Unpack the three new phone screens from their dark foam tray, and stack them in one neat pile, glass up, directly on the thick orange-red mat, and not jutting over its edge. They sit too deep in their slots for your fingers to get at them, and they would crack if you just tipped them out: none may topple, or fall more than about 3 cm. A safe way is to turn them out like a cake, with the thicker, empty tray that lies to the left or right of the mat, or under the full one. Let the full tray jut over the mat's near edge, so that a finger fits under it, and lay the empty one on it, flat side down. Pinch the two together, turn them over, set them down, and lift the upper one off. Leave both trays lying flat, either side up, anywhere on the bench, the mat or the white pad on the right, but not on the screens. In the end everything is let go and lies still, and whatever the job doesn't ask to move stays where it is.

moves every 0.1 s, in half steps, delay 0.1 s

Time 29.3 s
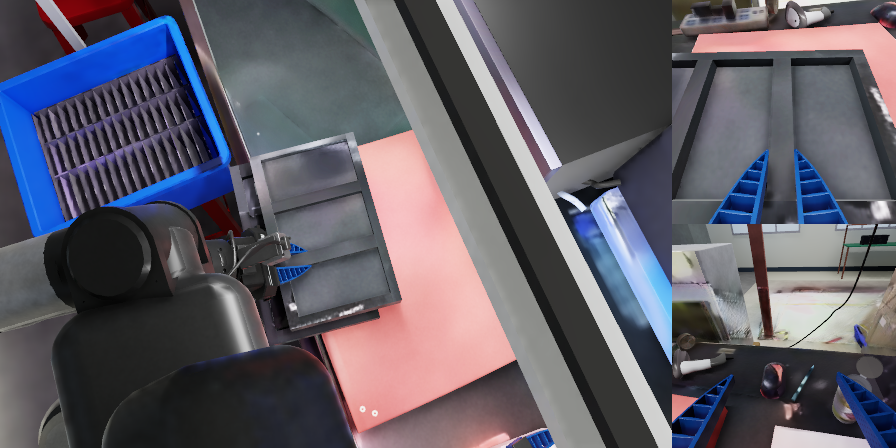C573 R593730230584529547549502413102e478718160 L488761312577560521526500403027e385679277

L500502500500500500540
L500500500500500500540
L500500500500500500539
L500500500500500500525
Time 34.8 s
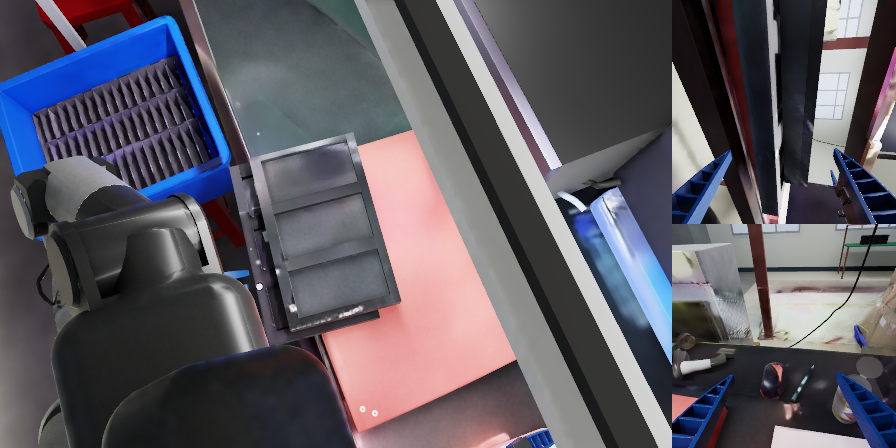C573 R593730230584529547549502413102e478718160 L462768304596514525514401503102e406704321

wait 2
L538500512502500490500e516514502
L613496530505500476500e548536509
L637490535507500473500e559538514
L580488522504500484500e536522508
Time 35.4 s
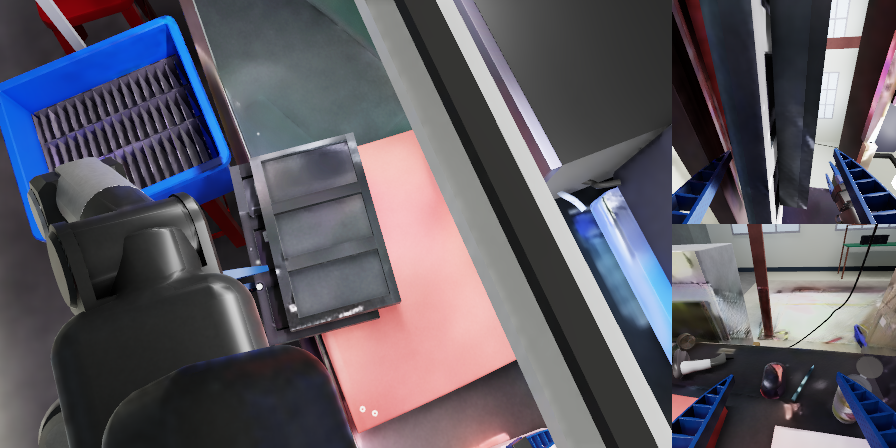C573 R593730230584529547549502413102e478718160 L475768307597505525505400501102e410708321

L517496505
L498502499
hold
hold
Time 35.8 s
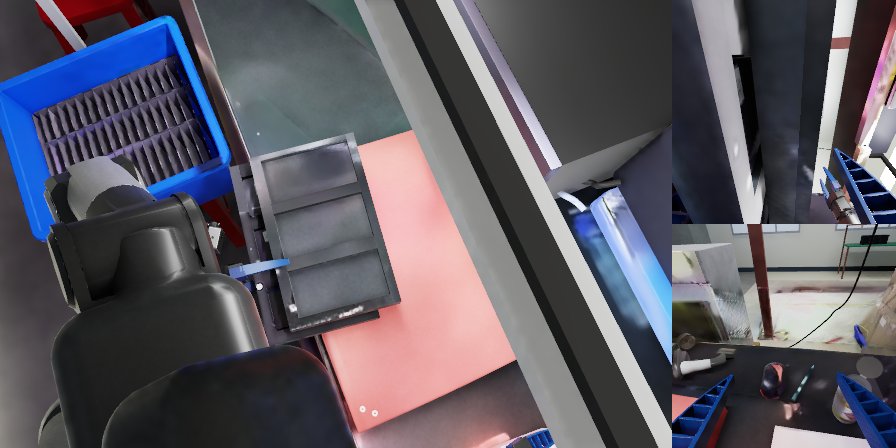C573 R593730230584529547549502413102e478718160 L481767309597500525500400500102e414710323

L500500500500500500460
L500500500500500500460
L500500500500500500460
L500498500498500499460
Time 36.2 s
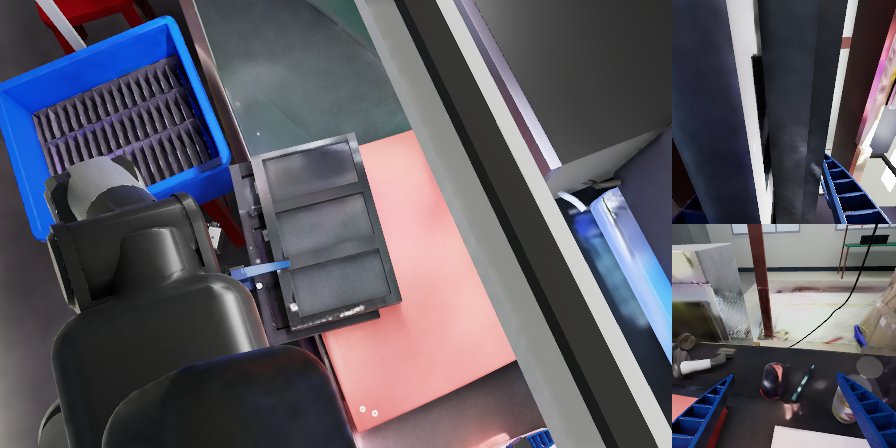C573 R593730230584529547549502413102e478718160 L481767309597500525501400500069e414710323

L500498500498500499460
L500498500500500500460
L501500498500500500460
hold
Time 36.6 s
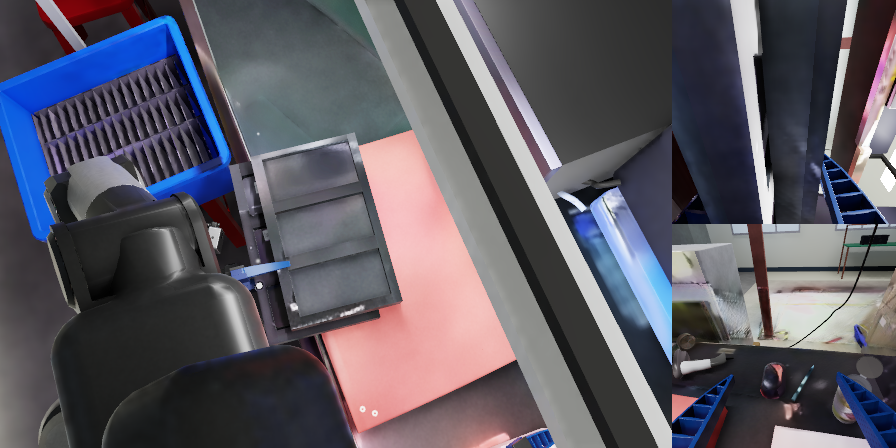C573 R593730230584529547549502413102e478718160 L481767309597501525500400500067e414709324

hold
L504466512
L508432523
L516422545
L520428556
L523430564
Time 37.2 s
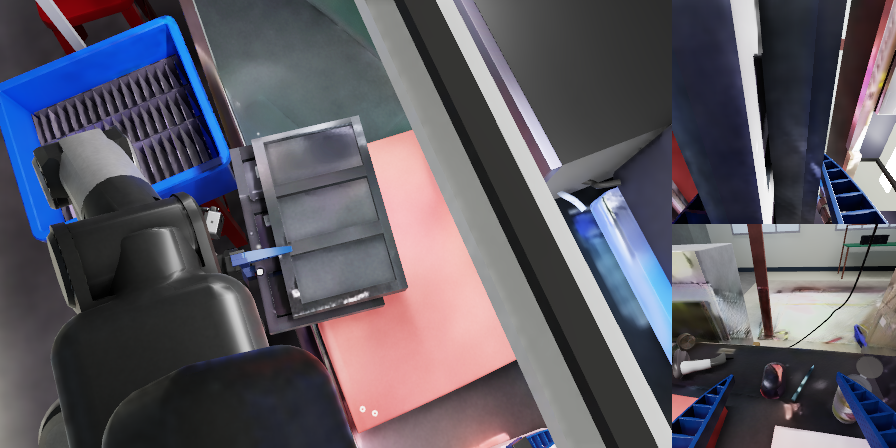C573 R593730230584529547549502413102e478718160 L483755315597501524501400501067e413700333

L528428563
L528428563
L528426563e508426544
L518456535e502456522
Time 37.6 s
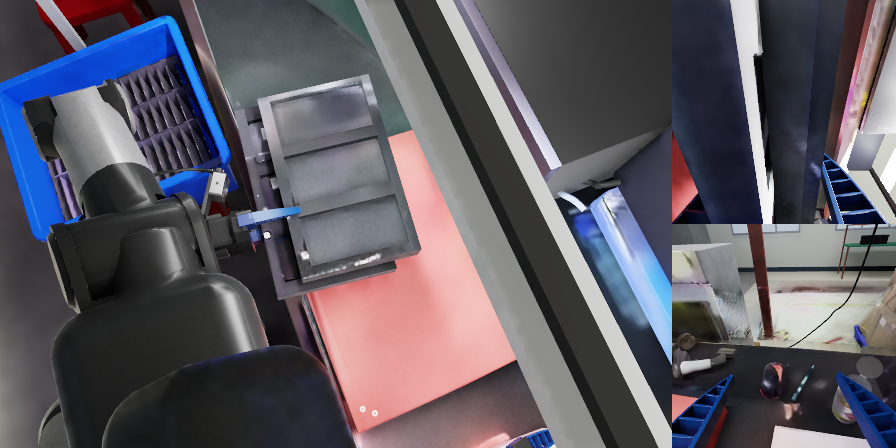C573 R593730230584529547549502413102e478718160 L487741327597501524501400501067e414687344

L505484513
hold
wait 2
L502498501544500509490
L502498501589500521490
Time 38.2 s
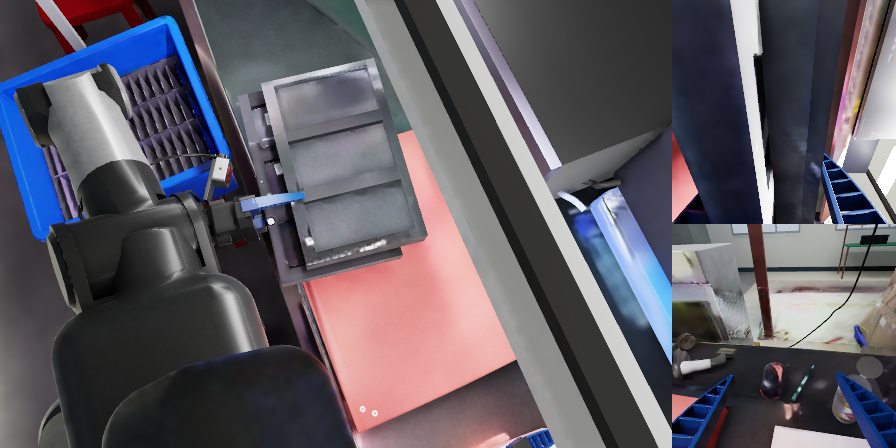C573 R593730230584529547549502413102e478718160 L489738330597501524503400493067e414682347

L502498501599500523490
L500498500599500523490
L500498500599500523490
L500500500598500525490
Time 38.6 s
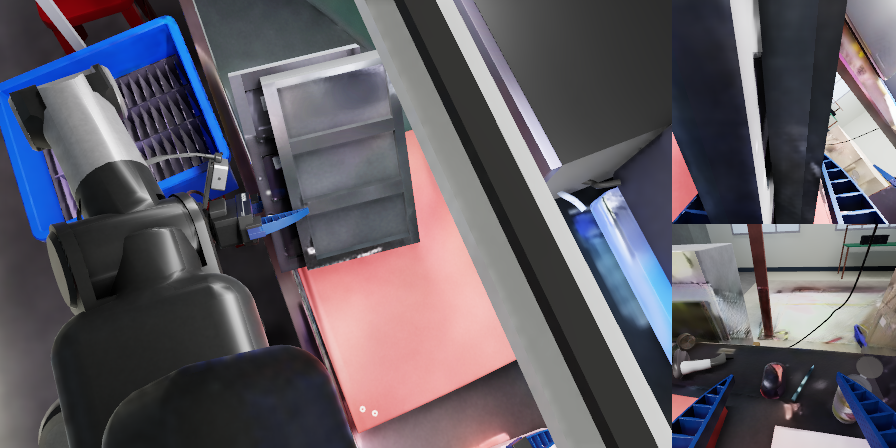C573 R593730230584529547549502413102e478718160 L489738330597500525518433428067e413682346

L502500501598500525490
L503498499600500524490
L503496499599500523490
L500498500599500523490
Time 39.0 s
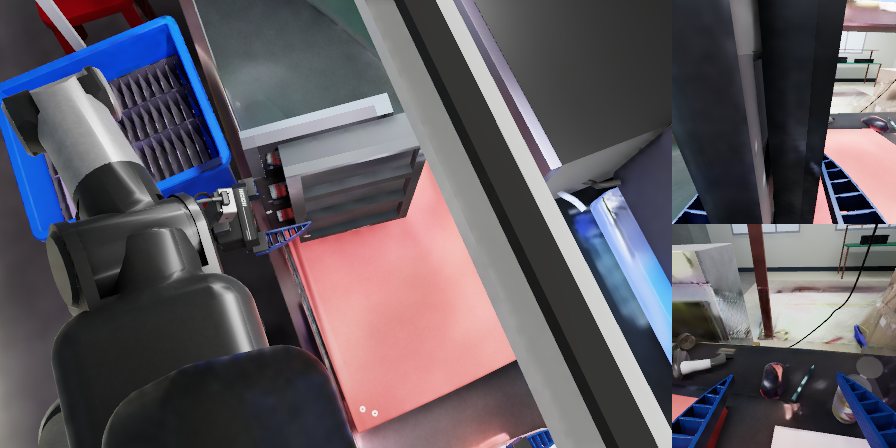C573 R593730230584529547549502413102e478718160 L489738330597501525525505403067e411681344

L500498500599500523490
L500500500598500525490
L502500501600500526490
L502498501599500523490
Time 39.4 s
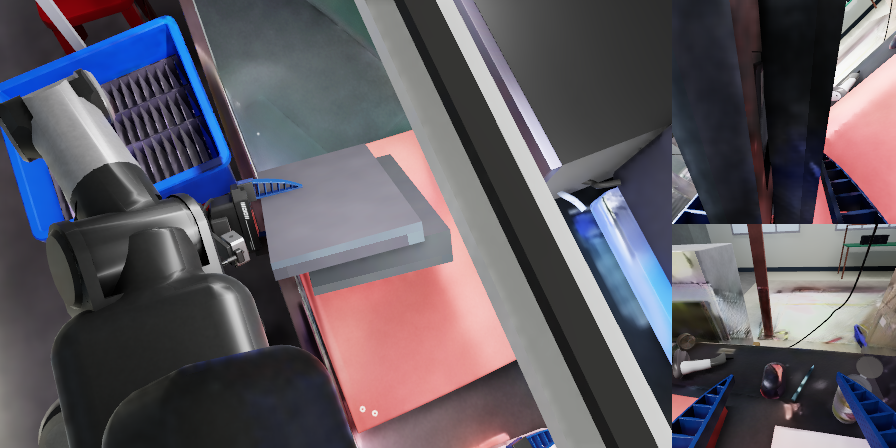C573 R593730230584529547549502413102e478718160 L489738330597501525516574435067e409681343

L500498500599500523490
L500500500598500525490
L500500500555500514490
L501498503513500501490
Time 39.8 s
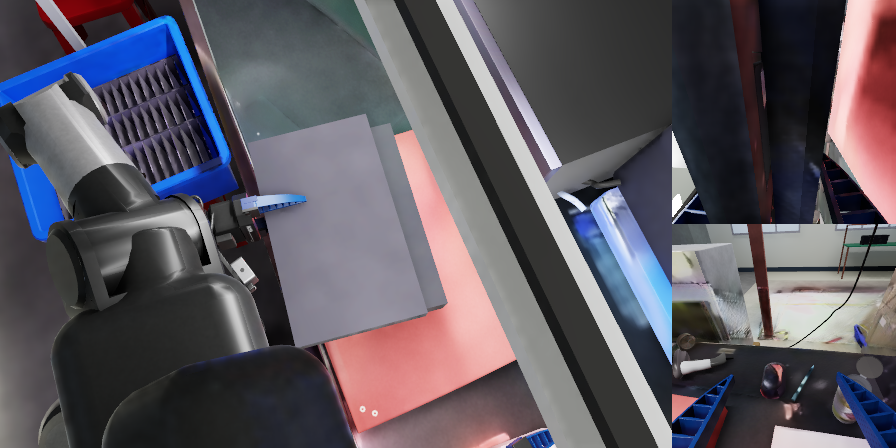C573 R593730230584529547549502413102e478718160 L489738330597501525500600497067e407681341

hold
hold
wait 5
L499504502e499504497
L491514511501498498490e497510492
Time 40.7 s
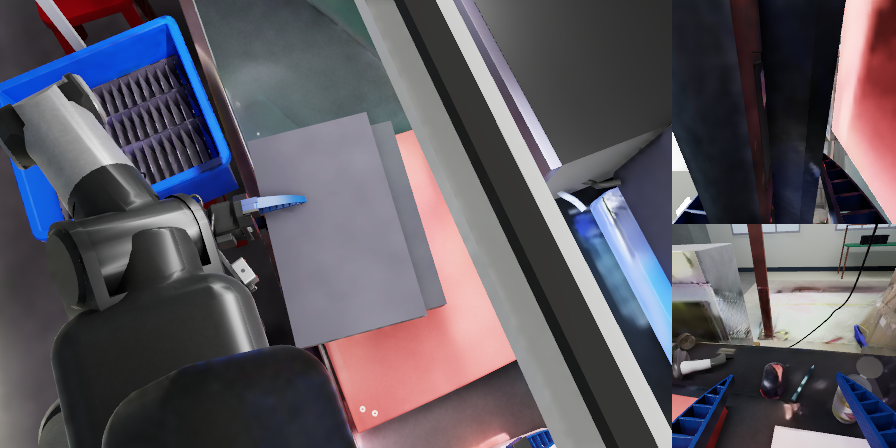C573 R593730230584529547549502413102e478718160 L489738331597500525500600500067e406682341

L483530525e493520484
L474544537503496497490e492528477
L465554544503494497490e493536471
L459558548503494499490e492540466
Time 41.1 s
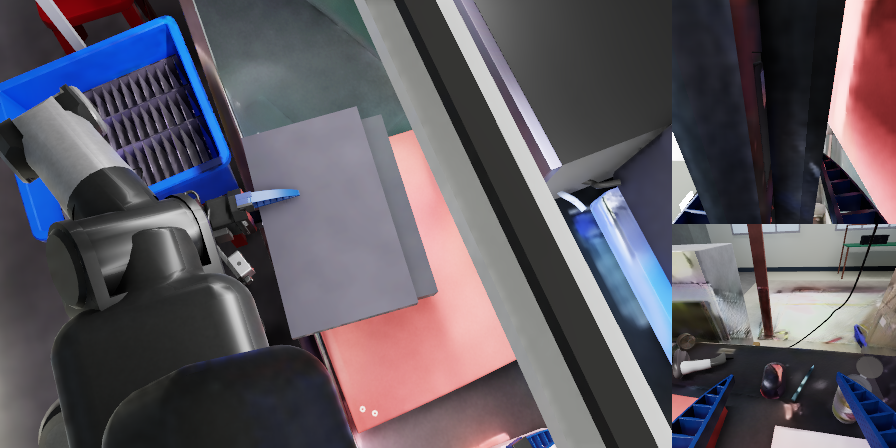C573 R593730230584529547549502413102e478718160 L485744336596497527502600501067e405686337

L454558553503494499490e493540465
L446558551502492501490e495540461
L444556546500492504490e495536461
L446548541500492504490e497532464
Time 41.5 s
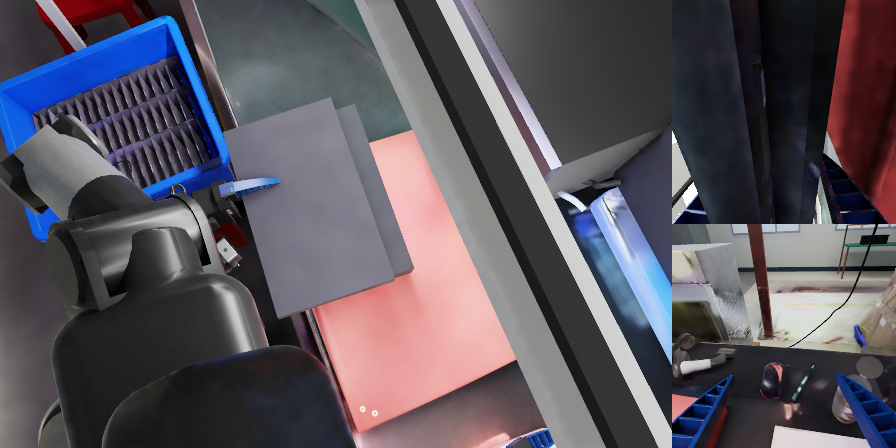C573 R593730230584529547549502413102e478718160 L475756346595497531503600501067e404694330

L447540534500492504490e498526469
L458530524500494504490e499520476
L475516513e499510487
L491506507e500502496
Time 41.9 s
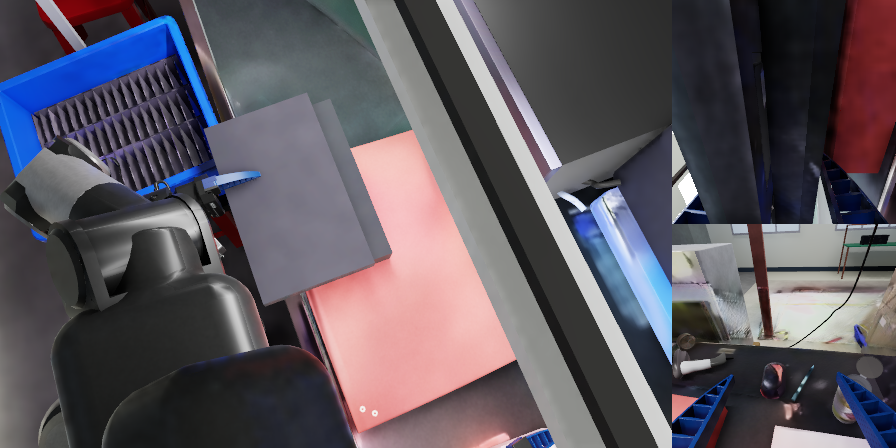C573 R593730230584529547549502413102e478718160 L466763352594500535500600500067e404700324

hold
hold
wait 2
L499502502
L499506502
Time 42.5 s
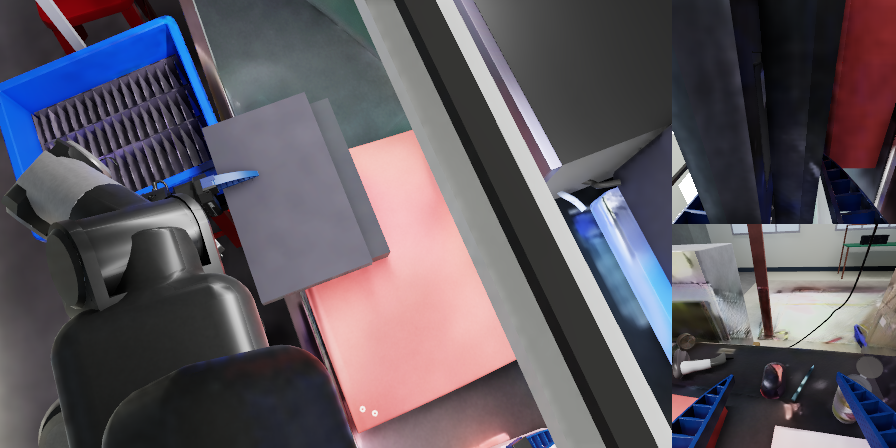C573 R593730230584529547549502413102e478718160 L465764352594500535500600501067e404701323

L498508499
L498508499
L501506498
L501506498
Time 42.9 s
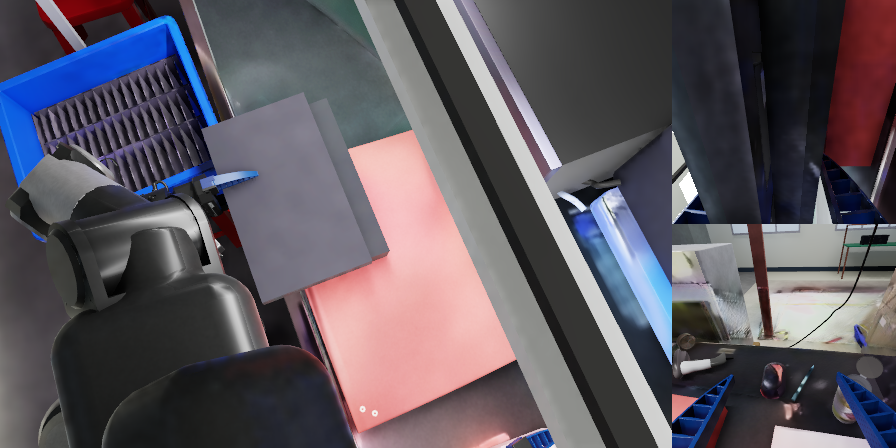C573 R593730230584529547549502413102e478718160 L465765353594499535500600501067e405702322

L499508497
L499508497
L501508498
L501508498
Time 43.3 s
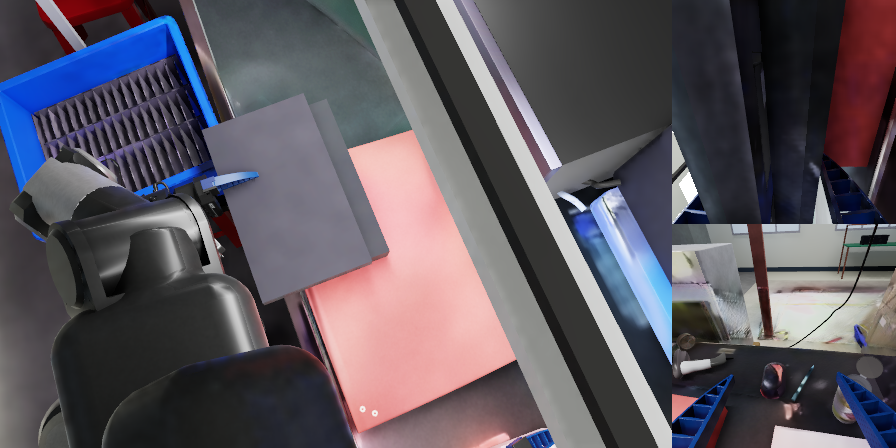C573 R593730230584529547549502413102e478718160 L465766353594499535501600501067e406703322

L499508497
L499510497e496504488
L499510497e496504488
L496510498
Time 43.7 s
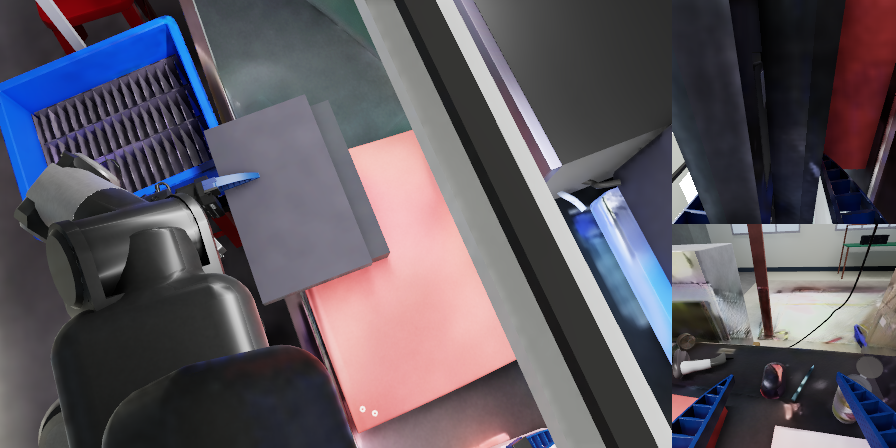C573 R593730230584529547549502413102e478718160 L466767352594498535502600501067e407705320

L496510498
L496512498
L496514498
L498514499
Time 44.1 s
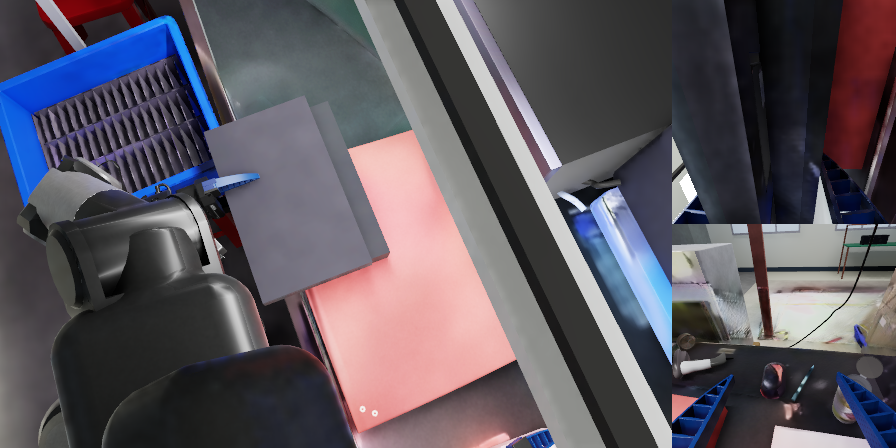C573 R593730230584529547549502413102e478718160 L465768352594498535502600501067e407706319

L498516499
L496516498
L500500500500500500490
L500500500
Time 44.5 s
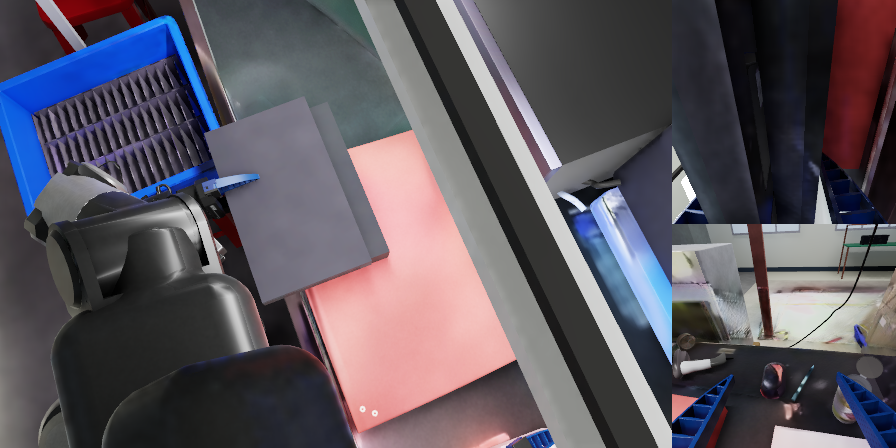C573 R593730230584529547549502413102e478718160 L465769353594497535503600501066e409708318

hold
L498504499
L498504499
L498504499500500500538
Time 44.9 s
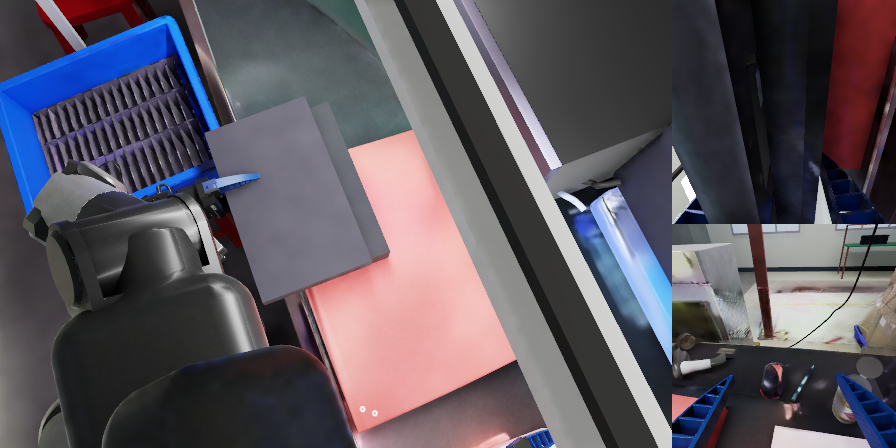C573 R593730230584529547549502413102e478718160 L465768353594497535503600501066e408708318

L498504499500500500538
L500504500499500502530
L500502500499500502510
hold
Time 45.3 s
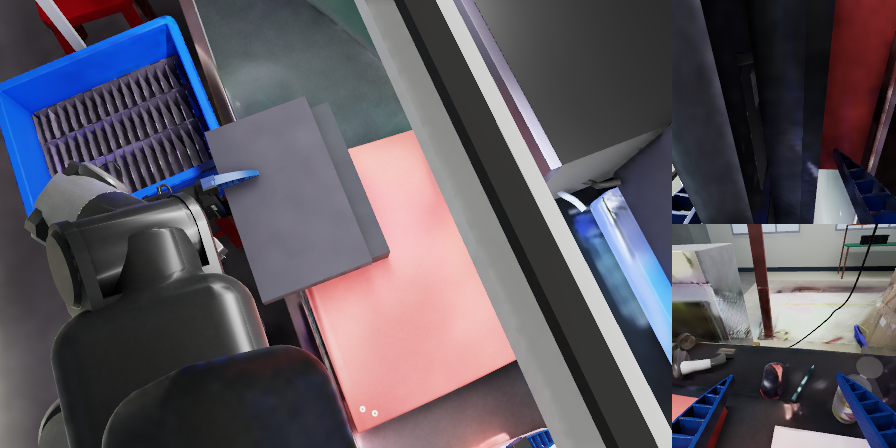C573 R593730230584529547549502413102e478718160 L466769353594497535503600501101e409708318

hold
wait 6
L485496494e493494497
L456488482498500504500e474482494
L447488476e468476493
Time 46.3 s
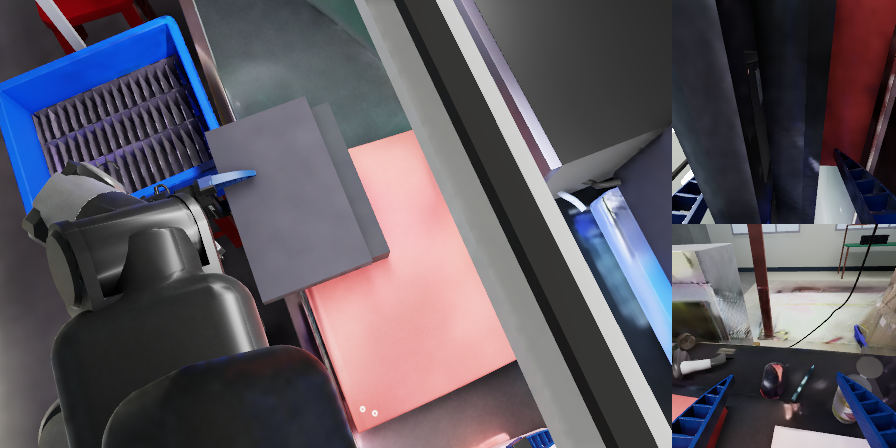C573 R593730230584529547549502413102e478718160 L463768352593498535502600500102e408707318

L469492487e482486497
L493498497
hold
hold
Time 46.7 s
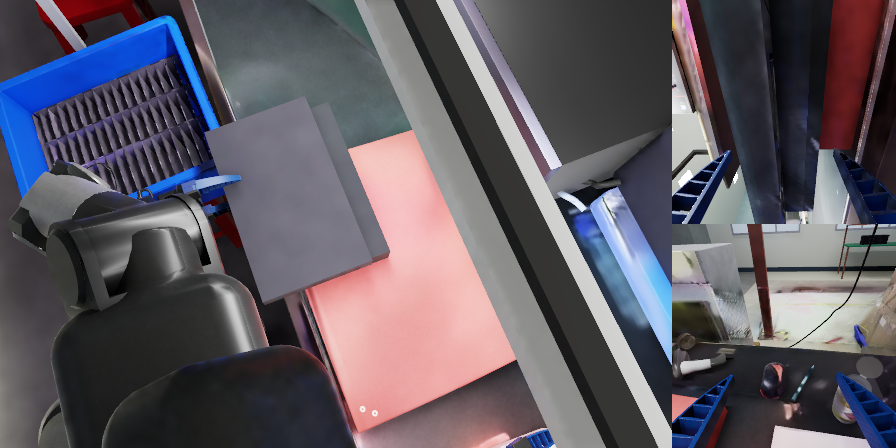C573 R593730230584529547549502413102e478718160 L458767350593500536500600500102e404705317

hold
hold
L502494501500500500460
L502488501500500500460
L499484502500500500460
